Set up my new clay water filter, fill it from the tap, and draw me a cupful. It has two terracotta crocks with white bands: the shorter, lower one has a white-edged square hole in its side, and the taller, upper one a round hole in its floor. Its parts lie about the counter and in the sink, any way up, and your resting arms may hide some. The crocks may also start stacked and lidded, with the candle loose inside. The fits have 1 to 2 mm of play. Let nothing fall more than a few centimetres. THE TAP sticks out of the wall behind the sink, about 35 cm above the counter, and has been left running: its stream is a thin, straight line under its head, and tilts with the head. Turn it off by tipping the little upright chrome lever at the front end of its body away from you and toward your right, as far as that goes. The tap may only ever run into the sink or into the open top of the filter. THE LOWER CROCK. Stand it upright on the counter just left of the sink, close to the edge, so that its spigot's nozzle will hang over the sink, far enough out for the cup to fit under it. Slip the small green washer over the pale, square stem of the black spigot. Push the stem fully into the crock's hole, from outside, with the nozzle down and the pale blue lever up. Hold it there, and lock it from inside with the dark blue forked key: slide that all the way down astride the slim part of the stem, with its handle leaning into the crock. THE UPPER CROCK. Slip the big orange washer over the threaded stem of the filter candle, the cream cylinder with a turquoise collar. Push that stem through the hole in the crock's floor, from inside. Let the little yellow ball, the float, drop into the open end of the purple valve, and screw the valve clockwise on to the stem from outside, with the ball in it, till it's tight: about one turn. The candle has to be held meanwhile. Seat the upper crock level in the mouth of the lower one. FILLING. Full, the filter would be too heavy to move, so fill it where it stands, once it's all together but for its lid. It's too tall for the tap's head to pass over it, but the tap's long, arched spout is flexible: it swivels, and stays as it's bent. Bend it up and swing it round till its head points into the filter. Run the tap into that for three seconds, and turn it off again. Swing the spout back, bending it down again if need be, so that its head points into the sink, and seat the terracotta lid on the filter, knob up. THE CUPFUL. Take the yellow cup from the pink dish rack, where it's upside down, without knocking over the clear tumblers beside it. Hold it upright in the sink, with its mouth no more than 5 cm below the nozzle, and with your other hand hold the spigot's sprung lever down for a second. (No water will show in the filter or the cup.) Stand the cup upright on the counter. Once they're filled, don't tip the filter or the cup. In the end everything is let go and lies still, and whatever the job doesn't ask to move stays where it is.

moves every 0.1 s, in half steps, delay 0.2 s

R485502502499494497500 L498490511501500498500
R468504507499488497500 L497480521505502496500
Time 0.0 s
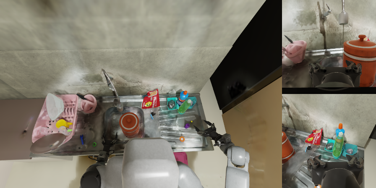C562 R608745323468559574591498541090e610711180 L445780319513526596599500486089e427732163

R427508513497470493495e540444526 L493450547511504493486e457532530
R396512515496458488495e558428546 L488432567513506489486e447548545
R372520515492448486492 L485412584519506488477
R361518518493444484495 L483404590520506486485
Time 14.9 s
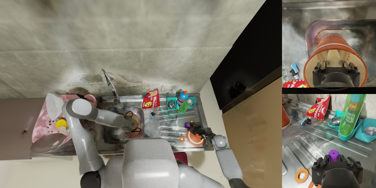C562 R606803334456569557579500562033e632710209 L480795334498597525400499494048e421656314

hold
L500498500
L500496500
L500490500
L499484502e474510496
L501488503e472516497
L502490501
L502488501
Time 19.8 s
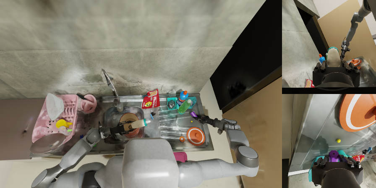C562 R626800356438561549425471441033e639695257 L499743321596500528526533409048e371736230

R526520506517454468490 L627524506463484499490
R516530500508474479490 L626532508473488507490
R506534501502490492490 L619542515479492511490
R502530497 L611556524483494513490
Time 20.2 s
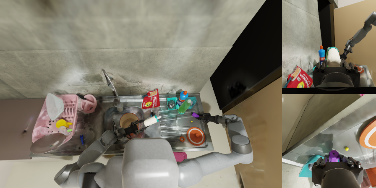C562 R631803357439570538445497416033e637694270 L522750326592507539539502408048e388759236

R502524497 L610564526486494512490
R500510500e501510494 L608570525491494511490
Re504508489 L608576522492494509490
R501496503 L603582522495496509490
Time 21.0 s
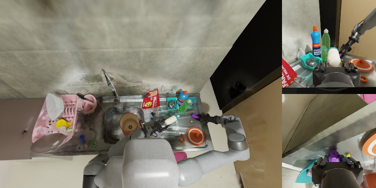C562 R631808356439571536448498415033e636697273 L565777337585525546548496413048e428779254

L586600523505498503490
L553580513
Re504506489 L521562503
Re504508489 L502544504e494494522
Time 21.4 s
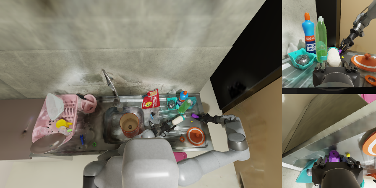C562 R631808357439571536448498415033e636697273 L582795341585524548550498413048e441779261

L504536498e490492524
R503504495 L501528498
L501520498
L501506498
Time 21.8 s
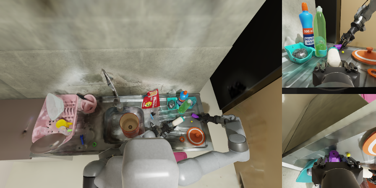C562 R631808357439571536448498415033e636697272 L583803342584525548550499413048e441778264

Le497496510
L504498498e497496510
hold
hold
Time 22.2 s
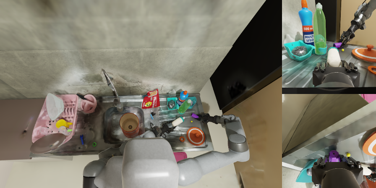C562 R631808357439571536448498415033e636698272 L583805342584525548550499413048e441778264

L502498497
hold
hold
hold
hold
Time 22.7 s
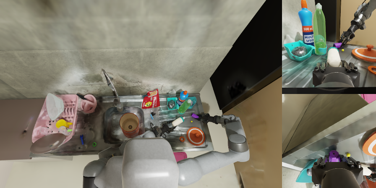C562 R631808357439571536448498415033e636698272 L583805342584525548550499413048e441778265

R500500500500500500525 L500500500500500500519
R500500500500500500525 L500500500500500500519
R500500500500500500520 L500500500500500500515
R500500500500500500505
hold
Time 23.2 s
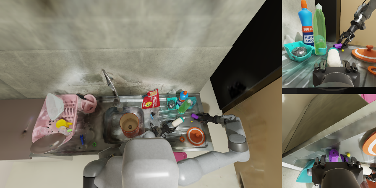C562 R631808357439571536448498415054e636698272 L583805342584524548550499413064e441778265

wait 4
R505494496 L491498495
R511486493 L485496491
R521466492497500498500 L464492478
R528450491493498496500 L448486469e437494488
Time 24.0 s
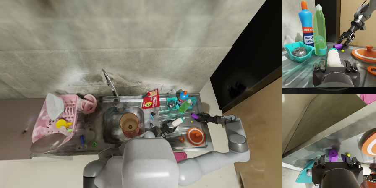C562 R632808356439571536448498415057e636697272 L583804341584524548550499413066e439778265

R509440520475492483500 L446474461506508510500e426486507
R489440545456488469500 L455460455514518520500
R460442571460488458500 L466434459525532529500
R454464566465488446500 L472432458532542540500
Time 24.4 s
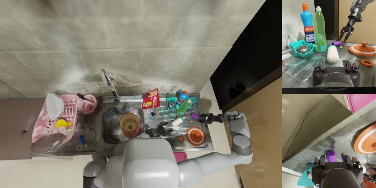C562 R637801352446582520449487415057e636693271 L573803335584529546547503412066e428776265

R449480535470490440500 L464430474535548539493
R449488523476490435500 L455436478532552536493
R452498506485490440500 L440452495533552534492
R458506500488490442500 L437456497533554534500
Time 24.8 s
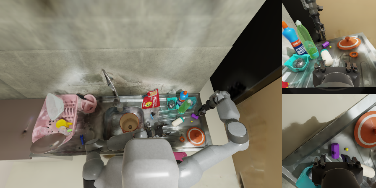C562 R631797361483598494445486418057e629682286 L566791326586544526513530405062e416764282

R471510494492492458500 L429462502532554533495
R476508497495490474500 L428462504532554533500
R493508496497496486500e468474530 L424466506532554533495
R495504497e473472521 L425464504532554533500
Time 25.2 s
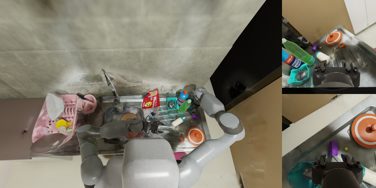C562 R625798362518598487446499416057e621673295 L553784323579561504468547418055e406742301

R503496502 L423464508529554534495
R500496504 L424464506529554534500
L424464511529554534495
Re483480509 L424464506529554534500e509428524
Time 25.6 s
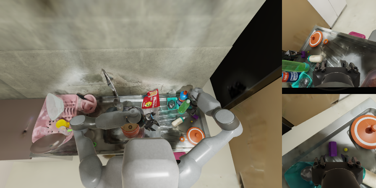C562 R624799361522597486446500416057e617670299 L537777322561578489428548450050e404721311

Re479476511 L422462509530554532495e511428521
R504494500 L423462508527554533500
L421466507528554535500
L421472504526556534500e513404510
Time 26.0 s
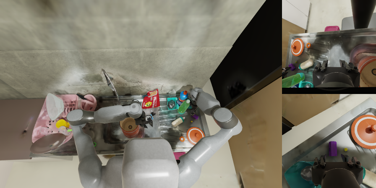C562 R624799361522596486447500415057e615668300 L521771322535593486406534492044e405704316

Re476476513 L422486505524552530500e506406501
Re471474518 L422498509524548530500
R506496501 L443506506516534524500
L466506503510520515500e507450497
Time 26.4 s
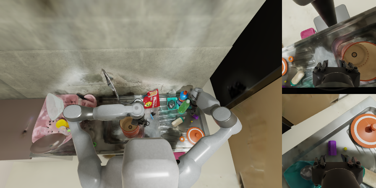C562 R624799361522597486446500416057e613667301 L504767322509599494406510534043e407688318

L484504504506508506500e503458495
Re486486508 L491498507
Re486488508 L496498502
L498498503
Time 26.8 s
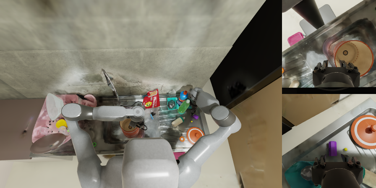C562 R624799361522597486447500415057e612665302 L498768322500600500411500546043e408681317

hold
L500498504
hold
hold
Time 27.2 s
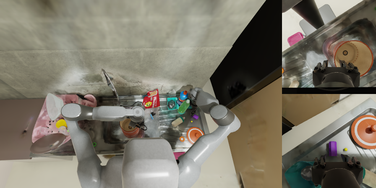C562 R624799361522597486447500415057e610664303 L498768322500600500411500546043e408681317

hold
hold
R501506498 L499506502
R502514497502500501500 L499514502
R506530494502500504500 L499530497e511478502
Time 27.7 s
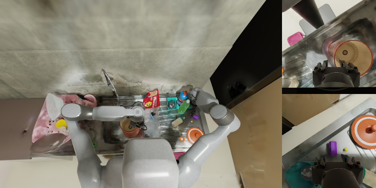C562 R624799361522597487447501415057e610664303 L498768323499600501411499546043e408680317

R505546487e497512510 L499544497e515474502
R508546486501502503500e488512516 L493550503502502504500
R513540487 L495556501
R510532487 L499550495
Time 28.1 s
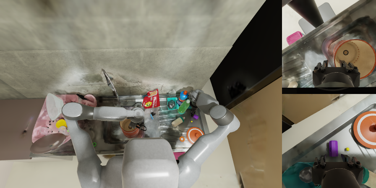C562 R625804361520597489447502415057e611666303 L498774324500600501411499546043e410678317

R505530480 L500542493e515500506
R501514491497500501464e487500511 L501528494e516484505
R499504497499500502464e484494511 L497516501
R504500498498498499474 L499508502500498500460
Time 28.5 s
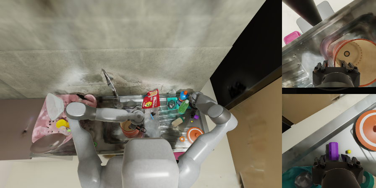C562 R626809360520597489446501416052e609668305 L498783323499600501412499547043e411681319

R504500498500500500489 L501504498500498500460
R501500498500500500489 L502502497500500500470
R501500498500500500489 L502502497500500500490
R498500499
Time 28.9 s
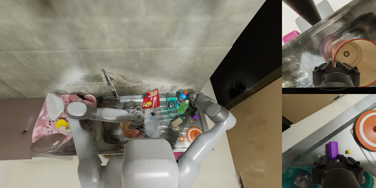C562 R627809360520597488447501415033e608668307 L497784324499600502411498546008e412680319

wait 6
R500492500 L501494498
R500484500 L501484498
R501466503501506505490 L501462498
R504450505506510510490 L505442503499500497497
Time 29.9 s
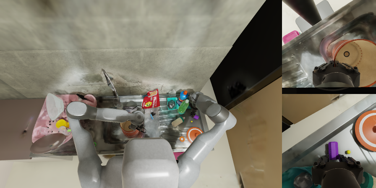C562 R626809359520597488447501415033e608667306 L497784323499600501411498546004e412679319

R510442515516524528490 L531422511498488473497
R511440521523536544490e570494418 L554412516495476453497e419496456
R518444525527542549490e581514404 L562420516494472443497e409526450
R515446525528540551490 L569434513493472438497
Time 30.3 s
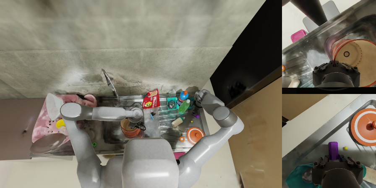C562 R625799361504600493438497421033e614664298 L502773323511599499409510541004e406677315

R504454528533536554490 L566456511490472436497
R503458530535534554490 L562470509489472437497
R494466526537532555490 L559482507487472439497
R494470529539532551490 L559488507487474436497
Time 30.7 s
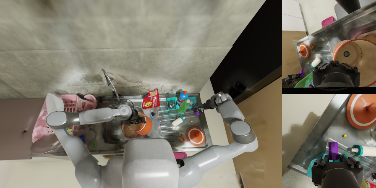C562 R627789367469594517423486437033e629670279 L516761327553585500417552520004e389687305

R494476526540534550490 L557498506487474436497e466610452
R494478526541536548490 L554506507486472438497e480614455
R486484515538540546490 L554514504484472437497
R480486509537542548490e490692352 L551522507484472437497
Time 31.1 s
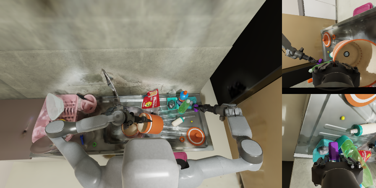C562 R626782373448569549418474449033e638688258 L529758330585553508447585501004e381706296

R488472486536546538490e467644345 L544538508484472444497
R504490442522544518490 L541548501486476450497
R501492412517542494490 L530538501491482464497e535590477
R495502399516542477490 L517528503493488480497e526562480
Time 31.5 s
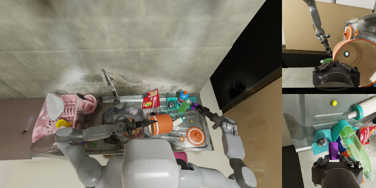C562 R624778373453542578413464467033e636717230 L539762331596514523490598486004e383727290

R458508391520538475490 L506502510499492490497
R429522388523534477490e395514351 L503494507
R416532383519530483490e396496370 L501490505
R417538378513528489490 L501490503
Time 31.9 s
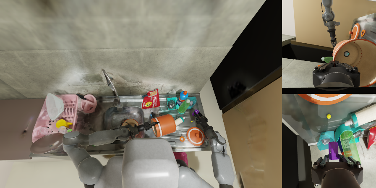C562 R621778356484533593402484489033e619728198 L542767331595503530503598482004e388739287

R420544385507522492490 L501490503
R418552391503518495490 L501490503
R422556412499512495490 L501492503
R423564431493508496490e456490469 L502494501
